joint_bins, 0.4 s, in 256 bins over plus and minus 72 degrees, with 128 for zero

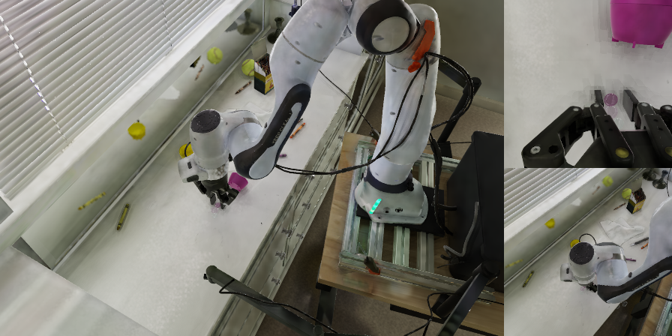R joints -10 15 32 -136 -16 147 -43, 460 197 16, -2 -2 -100, -98 20 1, 31. Camera 196 800 1004, 16 -60 -78, -96 -27 1

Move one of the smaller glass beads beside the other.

128 128 128 128 128 129 128 91
